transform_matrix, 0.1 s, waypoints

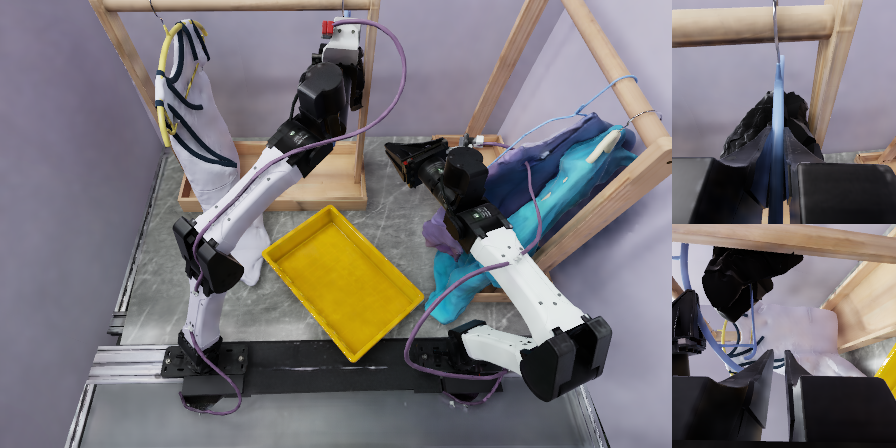R 362 -129 369, 92 37 -13, -5 -21 -98, 12. L 478 -16 499, 98 -11 15, -11 -99 -1, 11. Camera -176 7 952, 52 -2 -86, -2 -100 1
right matrix: 0.392 -0.052 0.918 0.362 -0.904 -0.207 0.374 -0.129 0.171 -0.977 -0.128 0.369; gripper: 0.012
left matrix: -0.154 -0.111 0.982 0.478 0.007 -0.994 -0.111 -0.016 0.988 -0.010 0.154 0.499; gripper: 0.011

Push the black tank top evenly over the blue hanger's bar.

right matrix: 0.384 -0.049 0.922 0.363 -0.909 -0.194 0.369 -0.130 0.161 -0.980 -0.119 0.368
left matrix: -0.150 -0.110 0.983 0.479 0.003 -0.994 -0.111 -0.016 0.989 -0.014 0.149 0.498; gripper: 0.000
